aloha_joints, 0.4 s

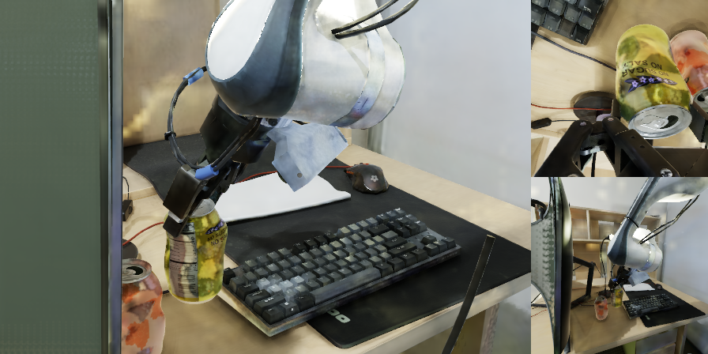R joints 36 12 8 -143 41 186 -36, 464 347 154, 39 30 -87, -58 81 3, 66. Camera -197 609 484, 81 -45 -37, -48 -87 0
[0.620, 0.203, 0.145, -2.487, 0.720, 3.239, -0.621, 0.75]

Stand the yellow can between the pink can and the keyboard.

[0.373, 0.301, 0.400, -2.504, 0.701, 3.371, -0.680, 0.75]
